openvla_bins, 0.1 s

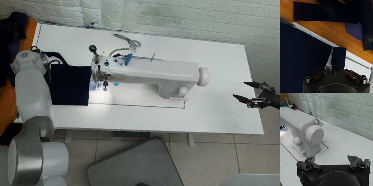R 411 -17 799, -66 -34 67, 70 -60 39, 89. L -465 -160 915, -37 -21 91, -25 -92 -32, 9. Camera 865, 15 -36 -92

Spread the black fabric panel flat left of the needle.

128 128 128 128 128 128 255 132 135 126 119 131 125 0
